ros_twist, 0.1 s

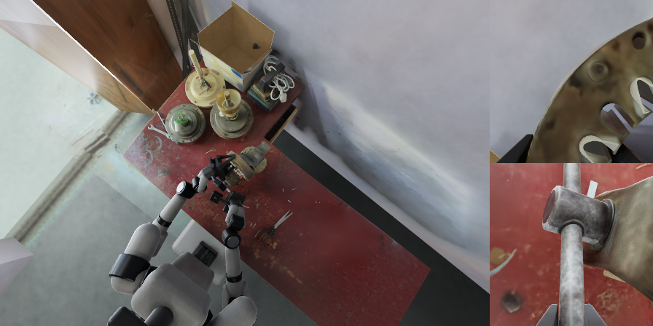R 337 67 106, 25 45 -86, 94 11 33, 12. L 462 131 262, 88 -44 17, -15 -62 -77, 34. Camera 367 10 1196, 11 8 -99, 59 -81 0

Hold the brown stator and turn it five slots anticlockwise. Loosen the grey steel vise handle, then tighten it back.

right_twist: {linear: {x: 0.000, y: 0.000, z: 0.000}, angular: {x: 0.00, y: 0.00, z: 0.00}}
right_gripper: {position: 0.000}
left_twist: {linear: {x: -0.003, y: 0.026, z: -0.023}, angular: {x: -0.59, y: 0.18, z: 0.07}}
left_gripper: {position: 0.000}
